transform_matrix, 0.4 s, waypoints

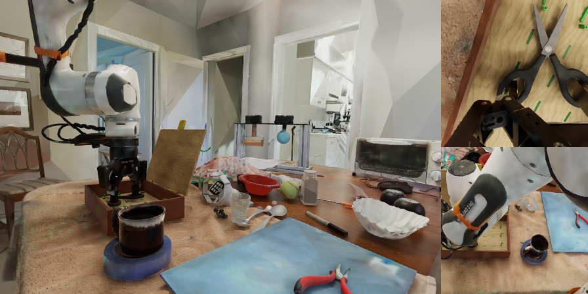R 391 220 32, 0 -2 -100, 94 33 -1, 61. Camera 166 -401 233, 68 73 -9, 74 -68 3
matrix: -0.333 0.943 -0.001 0.391 0.943 0.333 -0.016 0.220 -0.015 -0.006 -1.000 0.032; gripper: 0.061

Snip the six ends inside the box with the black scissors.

matrix: -0.423 0.906 -0.017 0.411 0.906 0.422 -0.024 0.184 -0.014 -0.025 -1.000 0.040
